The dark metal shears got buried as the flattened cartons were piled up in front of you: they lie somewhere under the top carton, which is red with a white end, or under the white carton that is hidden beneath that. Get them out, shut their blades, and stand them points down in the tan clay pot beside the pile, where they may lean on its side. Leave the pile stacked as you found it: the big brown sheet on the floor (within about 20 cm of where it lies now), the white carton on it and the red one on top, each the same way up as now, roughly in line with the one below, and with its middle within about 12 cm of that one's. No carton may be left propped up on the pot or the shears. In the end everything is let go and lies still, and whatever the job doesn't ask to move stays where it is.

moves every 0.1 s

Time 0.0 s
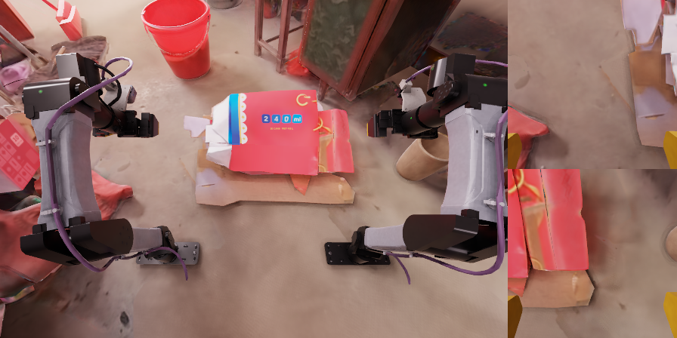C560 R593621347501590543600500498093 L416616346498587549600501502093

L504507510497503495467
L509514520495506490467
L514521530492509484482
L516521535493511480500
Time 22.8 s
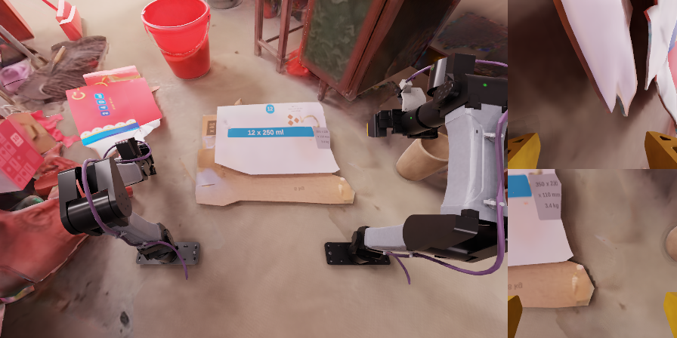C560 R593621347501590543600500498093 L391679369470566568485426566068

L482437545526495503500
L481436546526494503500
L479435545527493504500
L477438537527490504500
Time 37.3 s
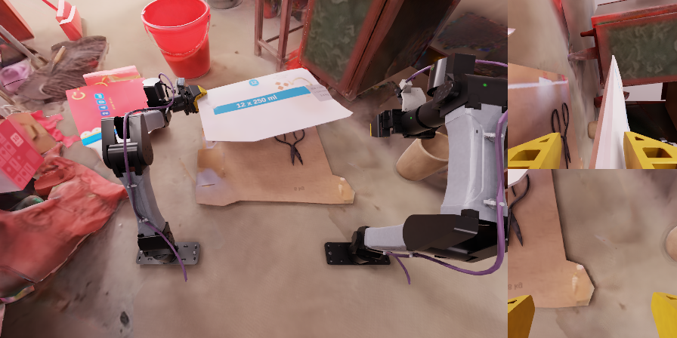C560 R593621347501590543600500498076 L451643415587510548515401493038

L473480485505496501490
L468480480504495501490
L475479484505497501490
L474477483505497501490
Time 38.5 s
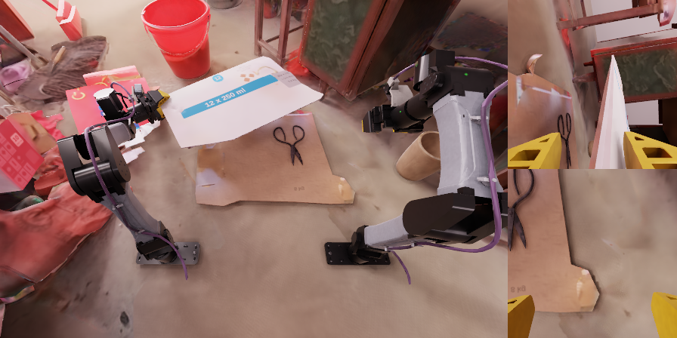C560 R591625355498592538600502502076 L422634399574508566517402493038

R490502534501500500500 L481490473502497501490
R486505543500500500500 L478494466500495500490
R490506535 L482493474501497500490
R490509533500501499500 L482493474500496500490
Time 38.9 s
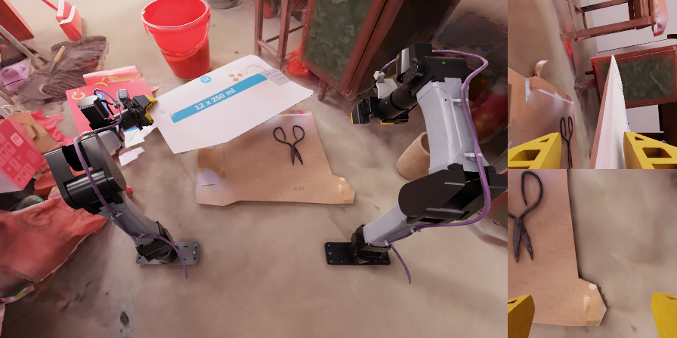C560 R586628365495593535600503504076 L414632391569508572519402493038

R488508532500501499500 L481495473500496500490
R483509539 L476497467499495499490
R487509532501501499500 L482496475499496499490
R486512530500501499500 L480497478499496499490
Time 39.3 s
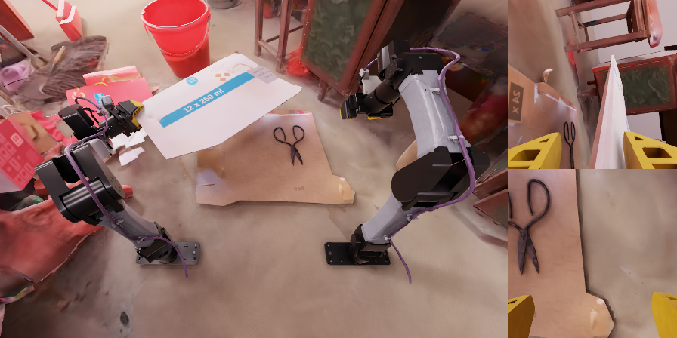C560 R581633374495594533600504506076 L405630383562507578520402493038

R485512531500501498500 L479500478498495499490
R480515537500500498500 L473502474497494498490
R484514529 L478501479498495498490
R484517527 L477501482498495498490
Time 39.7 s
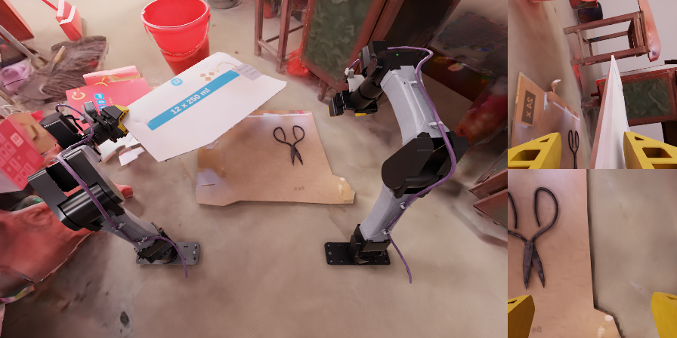C560 R575638382494595531600503509076 L395629377554508584522402495038

R483517526500502499500 L477503483498494497490
R478519532500501498500 L471503481498493497490
R481516527 L476502484498494498490
R481520524499501498500 L477500484499494498490
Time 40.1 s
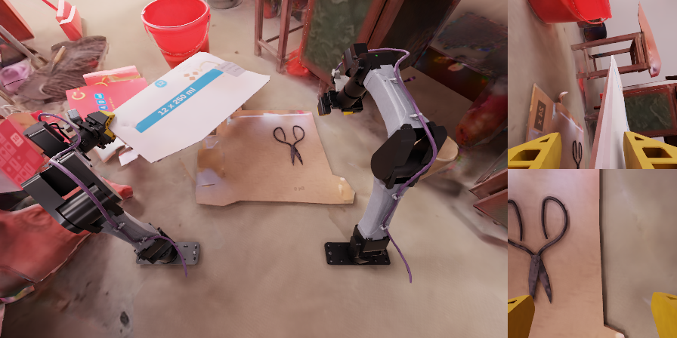C560 R568644389494596529599503510076 L385630372545508589521402498038

R480521522499501498500 L476500483499493498490
R476523526 L470499479499491498490
R480520521 L476499483499493498490
R479523519499501498500 L478500482499493498490
